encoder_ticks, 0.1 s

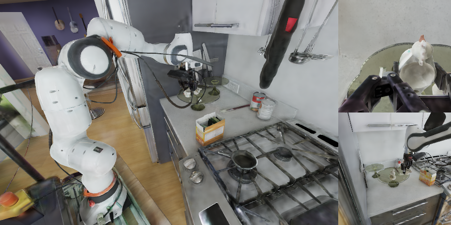R joints 29 10 -25 -102 6 119 -2, 639 67 186, 11 2 -99, -7 100 1, 48. Camera 50 -480 589, 50 66 -56, 75 -65 -10
2380,2160,1763,887,2111,3401,2022,48

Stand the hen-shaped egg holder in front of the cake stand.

2400,2046,1766,636,2052,3567,2067,8
